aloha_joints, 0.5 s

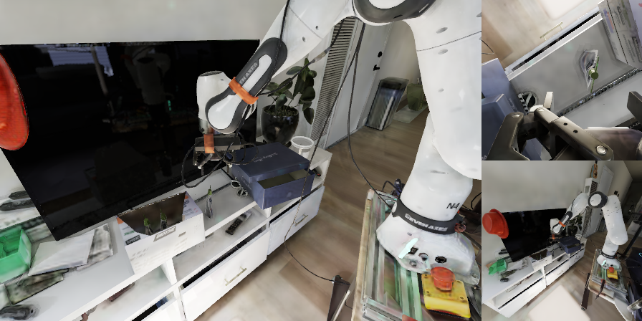R joints 4 27 1 -114 -3 143 59, 604 57 202, 2 1 -100, 77 63 2, 87. Camera 198 597 682, 41 -74 -53, -86 -50 3
[0.071, 0.473, 0.022, -1.997, -0.054, 2.501, 1.028, 1.00]

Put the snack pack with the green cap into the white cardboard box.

[0.099, 0.556, 0.013, -1.880, -0.062, 2.438, 1.099, 1.00]
